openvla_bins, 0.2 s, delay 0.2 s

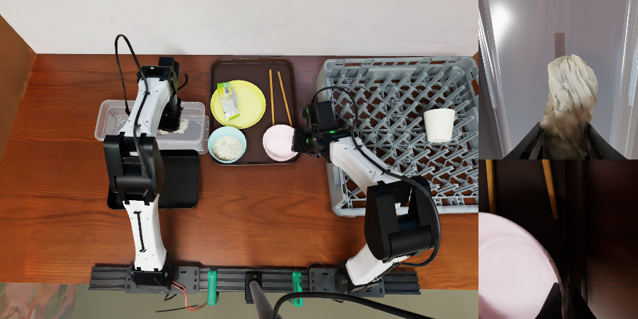R 189 -55 921, -16 -6 98, 98 7 17, 4. L -215 -106 931, -13 35 93, 4 -93 35, 23. Camera 903, -1 -34 -94

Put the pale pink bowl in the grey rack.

128 128 129 128 129 129 0 128 128 128 128 128 128 0
